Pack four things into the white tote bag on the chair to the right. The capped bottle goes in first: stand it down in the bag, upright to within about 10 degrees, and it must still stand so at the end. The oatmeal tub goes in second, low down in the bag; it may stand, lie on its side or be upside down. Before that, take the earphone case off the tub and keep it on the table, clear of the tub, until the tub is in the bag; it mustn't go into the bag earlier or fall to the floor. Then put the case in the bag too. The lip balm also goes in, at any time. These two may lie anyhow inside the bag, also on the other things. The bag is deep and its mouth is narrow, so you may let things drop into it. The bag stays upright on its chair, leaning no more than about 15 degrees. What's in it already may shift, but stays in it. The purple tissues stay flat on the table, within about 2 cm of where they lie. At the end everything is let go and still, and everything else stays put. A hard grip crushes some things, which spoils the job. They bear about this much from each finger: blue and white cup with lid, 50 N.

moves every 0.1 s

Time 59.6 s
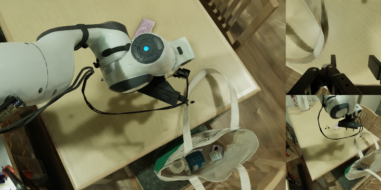C574 R524728339523595520408515535056e418608280

R431499545489471505500
R432499544489471505500
R432499544489471505500
R433499545489471505500
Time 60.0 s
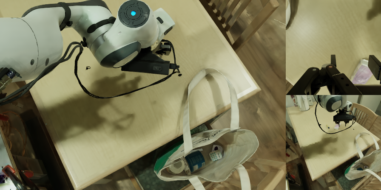C574 R508729356514598516401513508056e415607287

R434499545489471505500
R436499545489471505500
R439499545490471505500
R442500546490471505500
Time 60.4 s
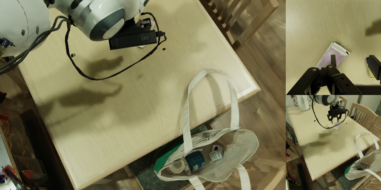C574 R490730371506600508402508480056e412607294

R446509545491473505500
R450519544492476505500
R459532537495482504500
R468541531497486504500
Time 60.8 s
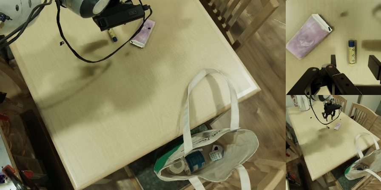C574 R476734384503600501408503461056e410609302

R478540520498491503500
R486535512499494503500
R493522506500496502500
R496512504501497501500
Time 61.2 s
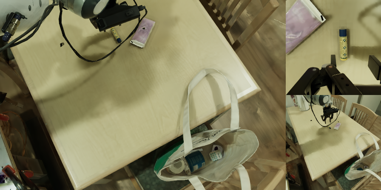C574 R472743388500600499409500458056e412615306

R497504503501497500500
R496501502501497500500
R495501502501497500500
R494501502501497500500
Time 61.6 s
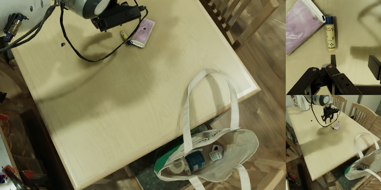C574 R473744388500600499410500457056e412616306

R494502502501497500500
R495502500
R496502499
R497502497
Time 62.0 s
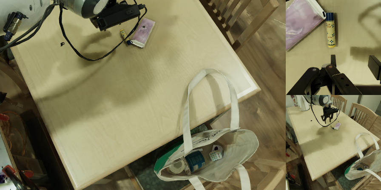C574 R472744389501600500411500455056e412616306

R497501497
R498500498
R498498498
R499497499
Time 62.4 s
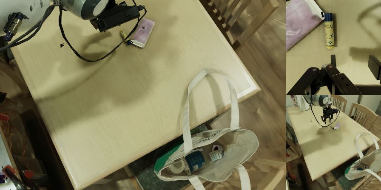C574 R472745389501600500411500455056e412616306

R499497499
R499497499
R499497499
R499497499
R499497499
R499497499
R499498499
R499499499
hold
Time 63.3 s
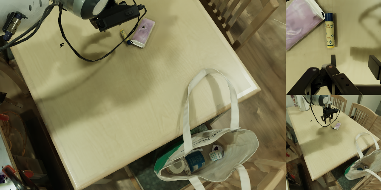C574 R472744389501600500411501455056e412616306

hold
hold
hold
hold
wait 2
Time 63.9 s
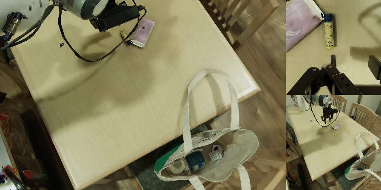C574 R471744388500600500410500455056e412616306

R508502500500499500483
R516504500500498500483
R528513500500497500483
R537521502500496500500
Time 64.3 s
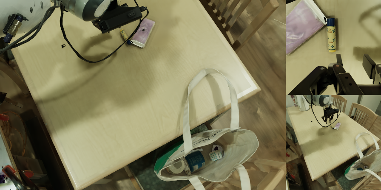C574 R475744387501600500411501454039e413616306

R532531505500497501500
R524540508
R515543510
R510541511
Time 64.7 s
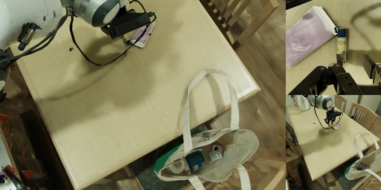C574 R479752386500600500412500453039e416622307

R509530511
R510520511
R509513510
R507512509
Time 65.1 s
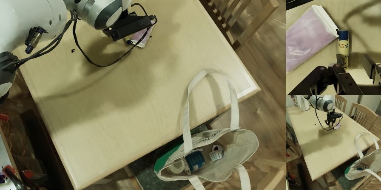C574 R480755386499600500412499453039e417626307

R507511509
R507511509
R507511508
R507508507
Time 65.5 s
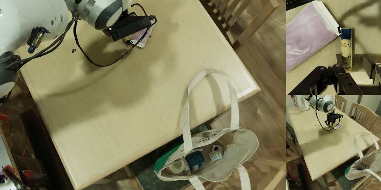C574 R480758388499600500412499452039e418628308

R508503505
R500500500500500500500
R500500500
hold
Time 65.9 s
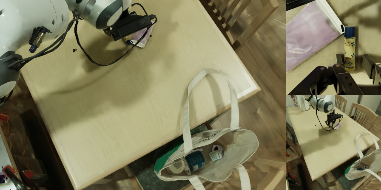C574 R480758388499600500412499452039e418629309

hold
R499499499500500500460
R499498499500500500460
R499498499500500500461
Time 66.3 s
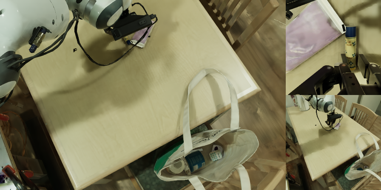C574 R481758389499600500412500452020e418629309

R498499498500500501476
R497499498500500501484
R497499498500500501484
R497490498500500501484
R497481498
R498461497
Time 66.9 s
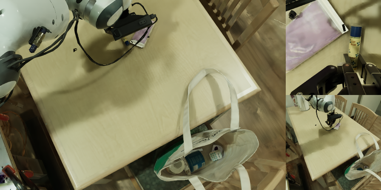C574 R480758389499600500412499452016e417628309

R498440497
R504417490501504500490
R509403482502507500490
R518410465504513499490
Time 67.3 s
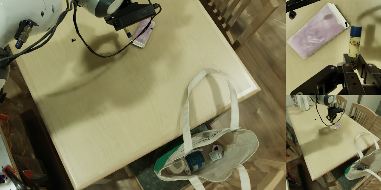C574 R485740389500600502411501455016e415621306

R524423451506518498490
R529449438507523498490
R533469432509526497490
R537484433510529496490
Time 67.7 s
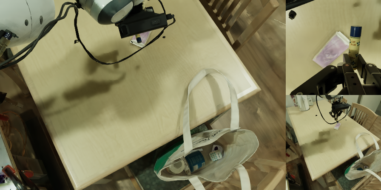C574 R497725374503600508404505473016e414610296

R538490434510530495490
R538491436510530495490
R539488438510530495490
R539485439510530495490
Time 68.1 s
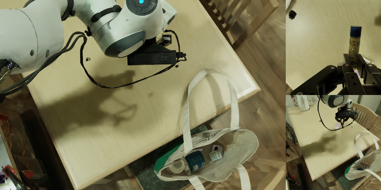C574 R511727355511598515401511501016e416608288

R540484438510531494490
R541483438510531494490
R541484438511531494490
R541484439511530495490
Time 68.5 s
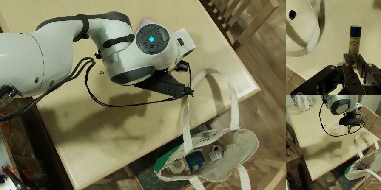C574 R526726337521596520406514530016e418608281

R543485439511530495490
R545487440511530495490
R548490442511530494490
R551492443511530494490
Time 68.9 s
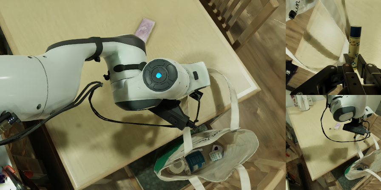C574 R538724319530593521418514556015e420609276

R555492444511531493490
R558492444512531493490
R559492444512531493490
R560492443512530493490
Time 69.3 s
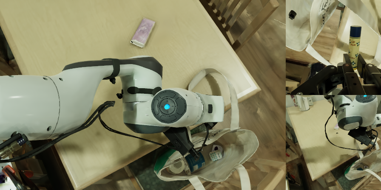C574 R552724301540590519438511578015e424614272

R561491442512530493490
R562493442511530493490
R562496443511529492490
R558510452510526493490
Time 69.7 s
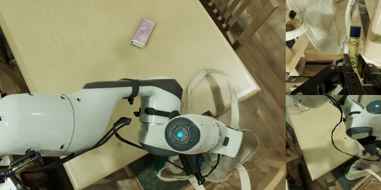C574 R566724284548586515462505592015e429624269

R554524460509522493490
R545538473507516494490
R538546483505512494490
R531546492504508494490
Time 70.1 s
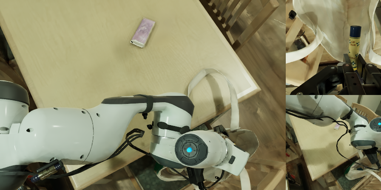C574 R575738277551585512475501597015e434640268

R527542496503506494490
R524530498503505495490
R522519499502504495490
R520504499502504495490
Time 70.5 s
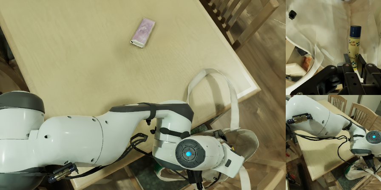C574 R577752276552584512477501597015e436655268

R517494499502503496490
R514487499502503496490
R512485499501503497490
R510485499501503498490
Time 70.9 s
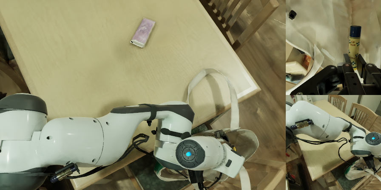C574 R579753276554583512477501597015e436660268

R509487499501503498490
R507490498
R504495498
R501499498
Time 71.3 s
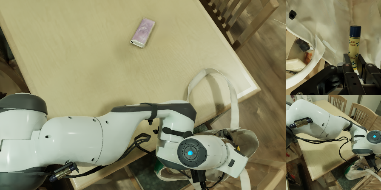C574 R581750276556582511479500598015e436660269

hold
hold
hold
hold
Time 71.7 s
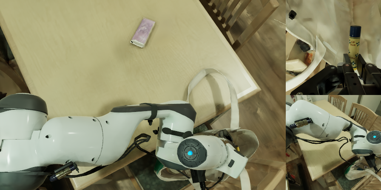C574 R581750276555582511480500598015e436660269

hold
hold
R500499500501500500524
R500499500501500500524
R500499500500500500524
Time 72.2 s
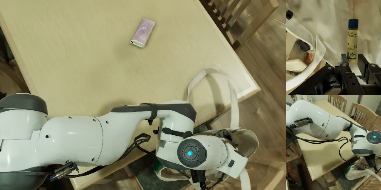C574 R581750276556582511480500598028e436660269

R500499500500500500517
R498491500500499500505
R496482499
R492463498
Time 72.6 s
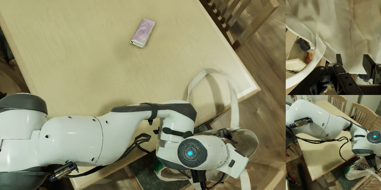C574 R582748276556582511480500598039e436658269

R487445497
R474430501
R461422505500499503500
R443431520499498506500
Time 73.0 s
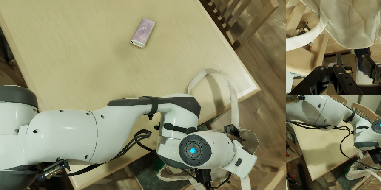C574 R582730276558581511481500598039e434643269

R428444534499497508500
R415464550498496509500
R407480557498497509500
R407490556497498508500
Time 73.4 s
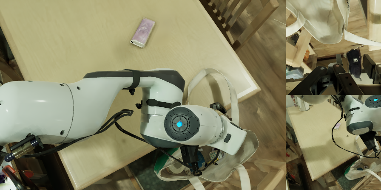C574 R566718292552584514476499597039e427620275

R409493552497498508500
R419493542497499506500
R428491534497499505500
R442492522497499504500
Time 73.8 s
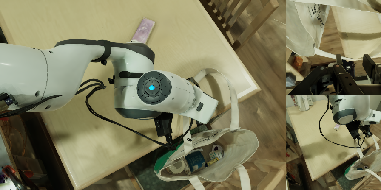C574 R548717308547587514475498597039e418609283

R452493513497499503500
R465494503498499502500
R474495497
R480496493
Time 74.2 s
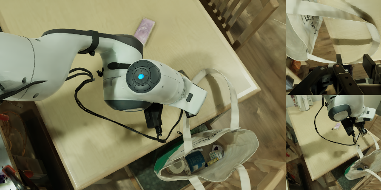C574 R542716311545588513475498597039e414605285

R482497493
R483497494
R483496495
R483497495
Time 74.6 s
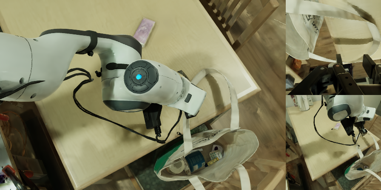C574 R542715311546588513475499597039e413603285

R484501496
R486505497
R491508498
R496507500
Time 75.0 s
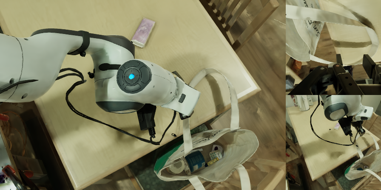C574 R537714310545589512474500597039e411601284

R501505501
R504502501
R505501500
R505501500
R505501500
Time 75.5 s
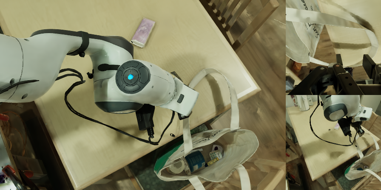C574 R537715310544589512474500597039e411601284

R505501501
R505501501
R505501501
R504501501
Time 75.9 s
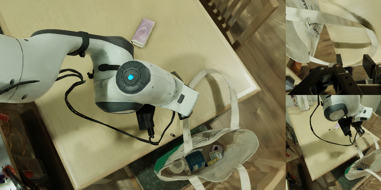C574 R537715310545589512474500597039e411601284

R504502501
R503503501
R502503500
R501502500
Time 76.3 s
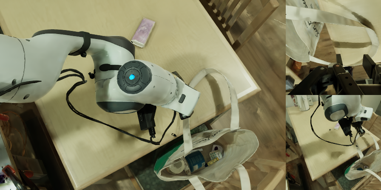C574 R538715310545589512474500597039e412601284

hold
hold
hold
hold
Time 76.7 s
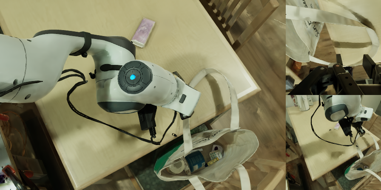C574 R538716310545589512474500597039e412602284

hold
hold
hold
hold
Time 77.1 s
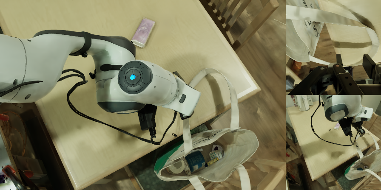C574 R538715310545589512474500597039e412602284

hold
hold
hold
hold
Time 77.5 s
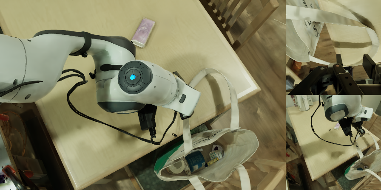C574 R538715310545589512474500597039e412602284

hold
hold
hold
hold
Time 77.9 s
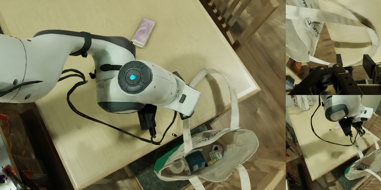C574 R538715310545589512474500597039e412602284

done
